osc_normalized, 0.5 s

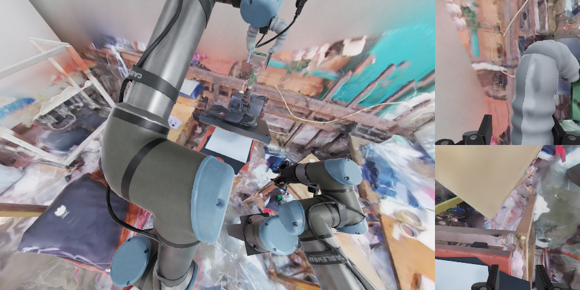R 228 -349 160, 29 10 -95, -85 49 -20, 40. L 644 -261 643, 66 -37 -65, -57 32 -76, 58. Camera 53 5 747, 55 -12 -83, -12 -99 7

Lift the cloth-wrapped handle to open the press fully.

[0.000, 0.000, 0.000, 0.000, 0.000, 0.000, 0.09, 0.144, -0.086, 0.064, -0.083, -0.133, 0.001, -0.32]
